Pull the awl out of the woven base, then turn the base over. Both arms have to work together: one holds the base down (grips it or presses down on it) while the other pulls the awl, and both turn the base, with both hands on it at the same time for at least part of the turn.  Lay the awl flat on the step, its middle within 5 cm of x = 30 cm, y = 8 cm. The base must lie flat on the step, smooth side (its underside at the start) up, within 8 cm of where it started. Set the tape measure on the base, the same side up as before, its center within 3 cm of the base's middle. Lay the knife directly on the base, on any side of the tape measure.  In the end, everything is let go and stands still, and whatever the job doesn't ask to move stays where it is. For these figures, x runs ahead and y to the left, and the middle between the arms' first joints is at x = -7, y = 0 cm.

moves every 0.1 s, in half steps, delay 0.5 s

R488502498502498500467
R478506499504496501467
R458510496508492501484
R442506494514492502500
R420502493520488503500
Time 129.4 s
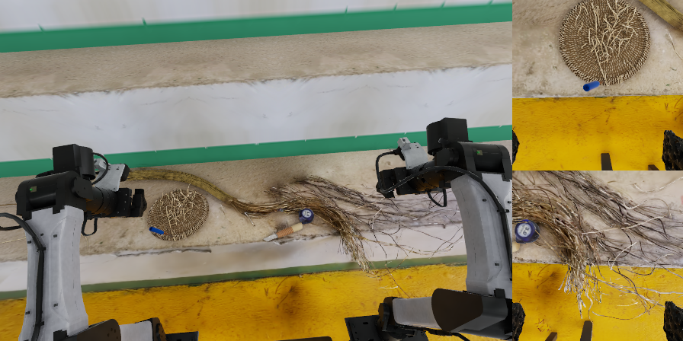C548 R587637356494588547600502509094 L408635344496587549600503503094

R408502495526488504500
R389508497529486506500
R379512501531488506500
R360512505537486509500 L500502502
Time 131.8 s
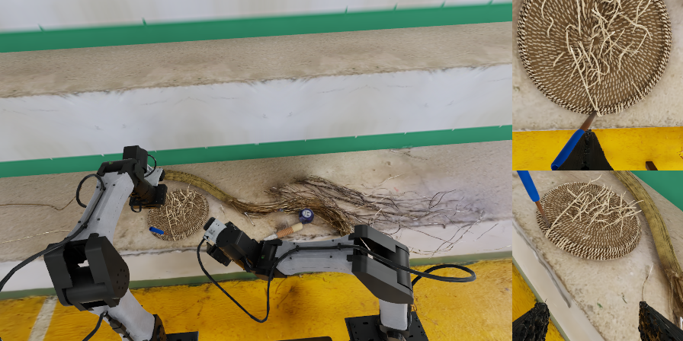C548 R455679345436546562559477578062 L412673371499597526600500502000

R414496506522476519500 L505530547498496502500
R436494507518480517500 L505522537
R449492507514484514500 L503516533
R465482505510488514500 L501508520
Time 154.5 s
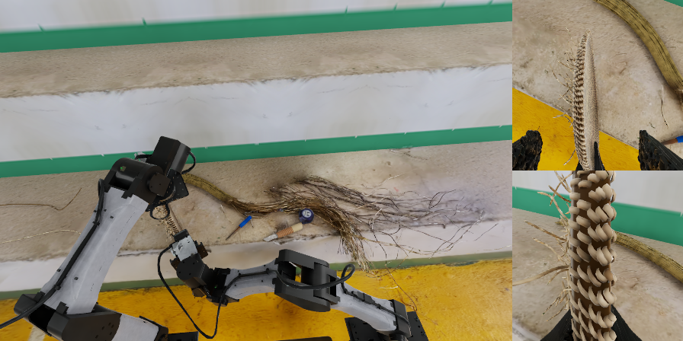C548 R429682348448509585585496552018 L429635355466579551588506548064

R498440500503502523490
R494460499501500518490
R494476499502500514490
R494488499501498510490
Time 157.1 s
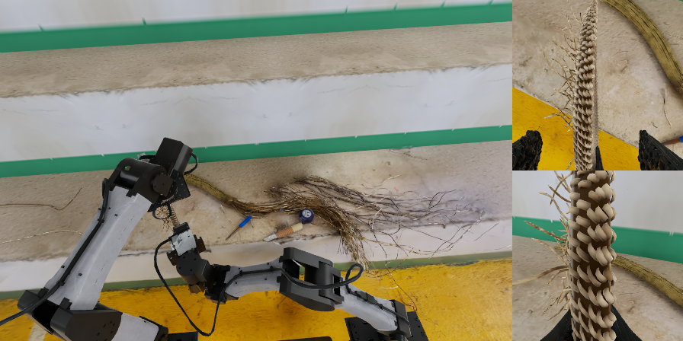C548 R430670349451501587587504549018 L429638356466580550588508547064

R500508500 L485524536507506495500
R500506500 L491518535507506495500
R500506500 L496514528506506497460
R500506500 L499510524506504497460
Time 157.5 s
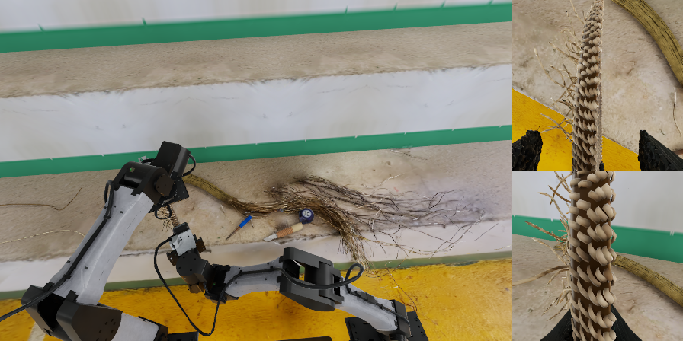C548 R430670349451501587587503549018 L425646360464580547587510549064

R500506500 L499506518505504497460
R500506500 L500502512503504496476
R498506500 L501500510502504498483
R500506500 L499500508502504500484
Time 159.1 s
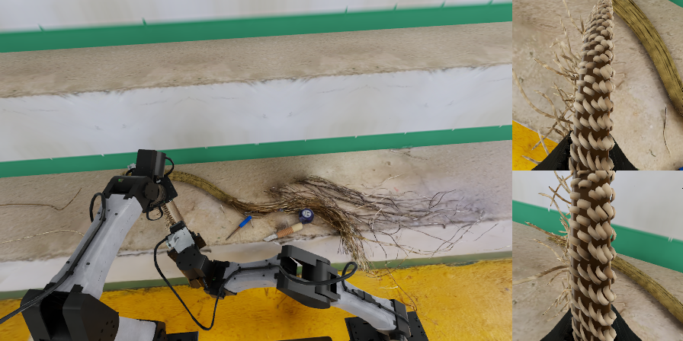C548 R428673354450503587585484550018 L416655367480581556586486550018

R493506537533504452490 L481506532538506457490
R495502536530502456490 L484502530536506461490
R500500532527504463490 L492498531531506468490
R502502529523504467490 L496498532528504472490
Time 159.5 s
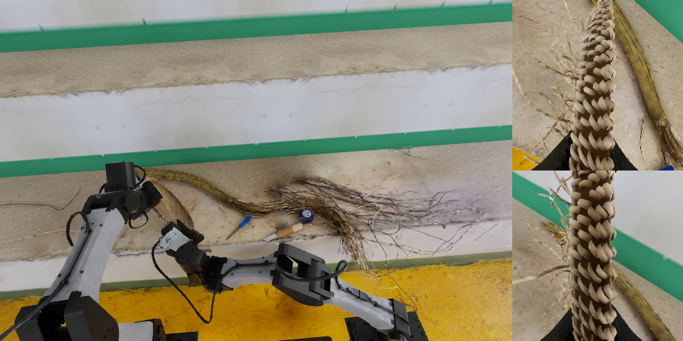C548 R426678358449504586576456548018 L409661369500576565577458548018

R501500522517504476490 L498494526523504481540
R502498516515502482490 L501488520518502486540
R503494510510502489490 L500476512514504490529
R505494511505502497490 L501470504511504491500
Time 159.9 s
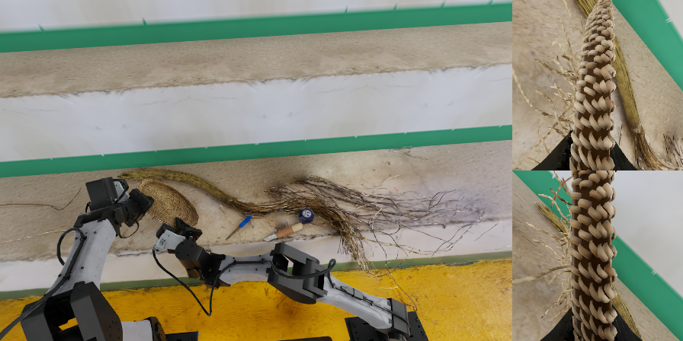C548 R424681363449503586565436541018 L404667371514564575566437541018

R505494511 L495462489509504491500
R505494511502504500490 L493452479509504493500
R505500511503504496490 L489434466506508497500
R504504513503502492490 L492416456506514501500
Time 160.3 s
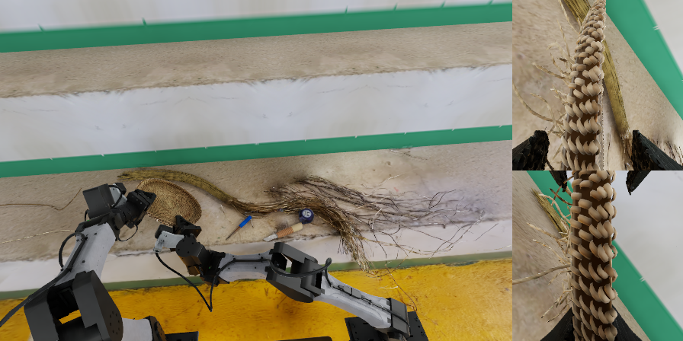C548 R424682365450503586557426536018 L403669373518559579562431538056

R504514513504502482490 L496390455509524505494
R504524515504502474490 L502378456509530509494
R502532514507500463490 L521388463506540515500
R502540514508498455490 L543404468502548516500
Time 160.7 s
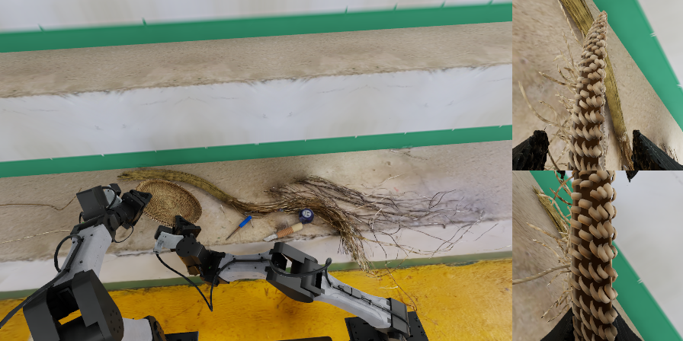C548 R424682365449503586555424535018 L398668371518558579559430539056

R502544516510496445490 L565432481499556518500
R502548516511496439490 L578456493495560520500
R501542518511494439490 L594480503491562521500
R502540516511494439490 L610486509493564523500
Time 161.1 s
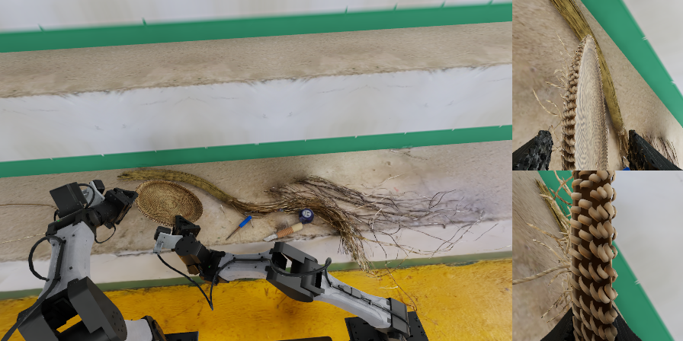C548 R424683366450506586546418533018 L393654367519557580567433532051

R504534515510494445490 L616490510494564525500
R504530515509494451490 L609496511496560528500
R506530513506496458490 L601502512496556530500
R506530513505498466490 L597508514496554532500
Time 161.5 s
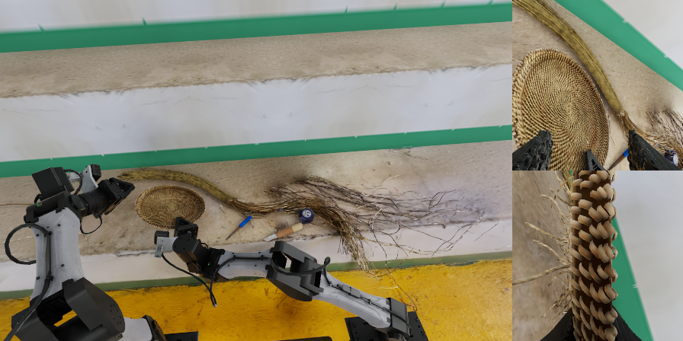C548 R424689367449516585521407529018 L399646367530561573581444514051

R509532511503500476490 L589516511495554534500
R509534511502502484490 L588522508495554534500
R509538511499504490523 L582532504495552534500
R509538511497504494523 L579538499495552534500
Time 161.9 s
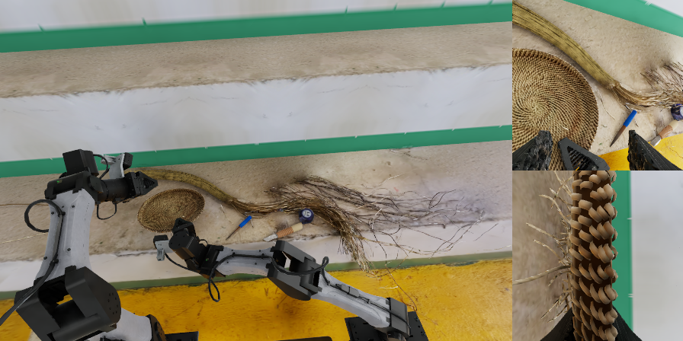C548 R423693368450524583496403526018 L416646372543567560588455486051

R509536511497504495518 L575544496495552534500
R510546512493504495500 L573548496497554534500
R513556510491504493500 L571552496497554534500
R515562508489506492500 L571554496497554534500
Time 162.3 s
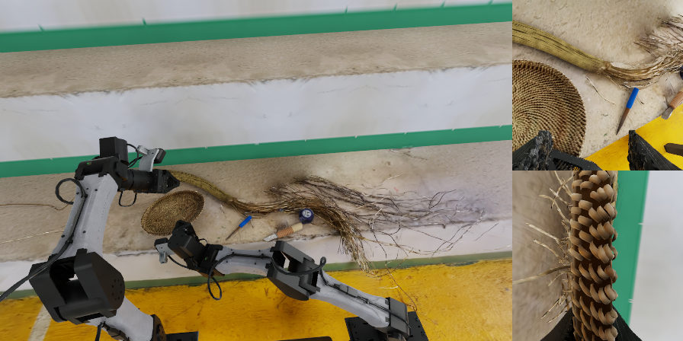C548 R423697368451528582485404524020 L431651376546575547587470462051

R522560503489506490500 L569552496497554534500
R525554497489506492500 L569552496497554534500
R530548488491506493500 L563546495498552532500
R536550477491506493500 L557544494496548530500
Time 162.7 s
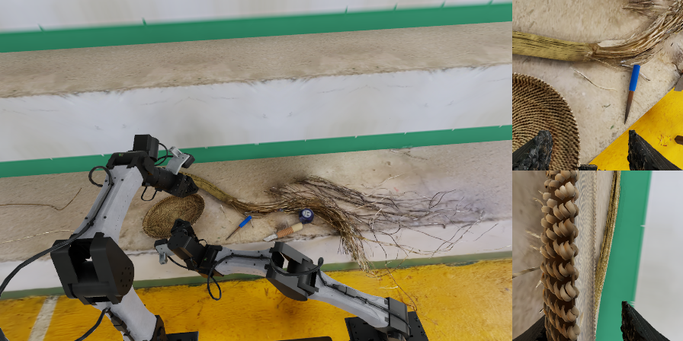C548 R422698368450528582486404524039 L443661378544583533577483439051

R540530461495506495500 L548534493496540526500
R539492455497506504500 L538528489495534523500
R547492438496506499500 L528518486493526519500
R547490424498506500500 L522510487494520515500
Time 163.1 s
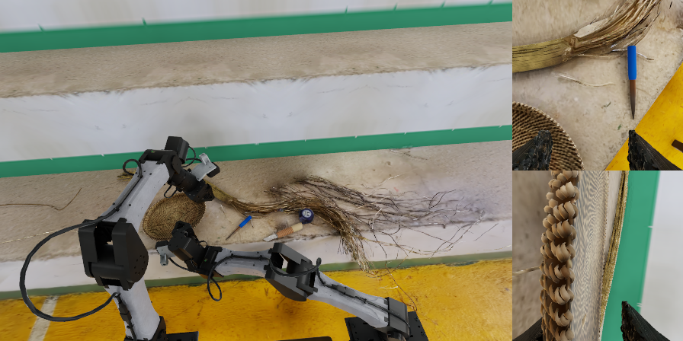C548 R423703368451532581484405527039 L455671379537590522559495420051

R548488418498506500500 L512502484493512509500
R548486420498506502500 L506496483493508505500
R550484432498508502500 L504494482494504503500
R550482446500510502500 L506492483492504503500
